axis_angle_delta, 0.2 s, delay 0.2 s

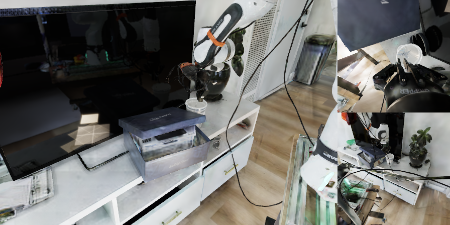R 540 -253 187, 2 -1 -100, 71 -70 2, 17. Camera 179 699 707, 42 -75 -52, -86 -51 3

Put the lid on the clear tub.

position: -4.6 0.8 6.7; rotation: 0.47 0.88 0.10 1.2; gripper: 1.7
